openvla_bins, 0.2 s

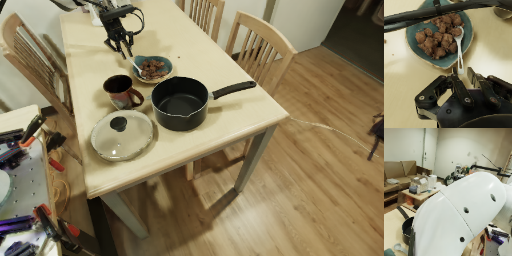R -293 -328 934, 32 83 45, -73 52 -44, 29. Camera 584, 0 -63 -78

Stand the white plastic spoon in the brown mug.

128 130 128 128 128 128 86
